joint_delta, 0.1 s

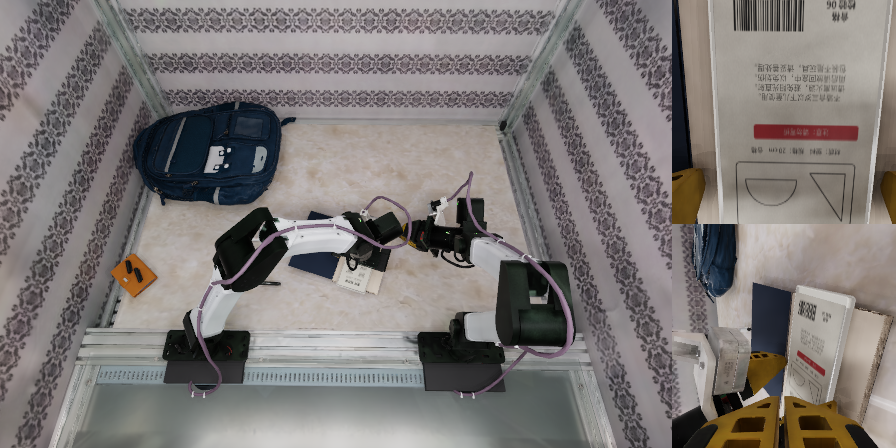R joints 0 76 27 -4 -55 35, 265 -172 100, 36 80 -48, -7 -48 -87, 0. L joints -62 122 86 -42 -12 -43, 239 -71 25, 29 -8 -95, -31 -95 -1, 89. Camera -193 -9 954, 49 1 -87, 1 -100 0

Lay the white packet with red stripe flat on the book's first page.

L498451539407502499499
